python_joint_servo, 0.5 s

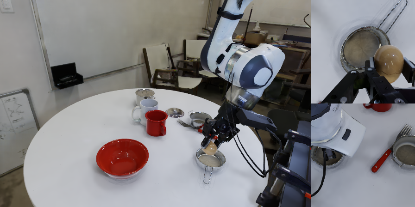R joints 7 33 -5 -141 112 159 -74, 404 21 73, 22 32 -92, 50 77 39, 44. Camera 242 535 491, 54 -70 -47, -78 -63 4
arm.servo_j([0.125, 0.571, -0.083, -2.456, 1.960, 2.777, -1.297])
arm.gripper.move(0.044)

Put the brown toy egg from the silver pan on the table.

arm.servo_j([0.113, 0.539, -0.066, -2.480, 1.922, 2.802, -1.249])
arm.gripper.move(0.003)
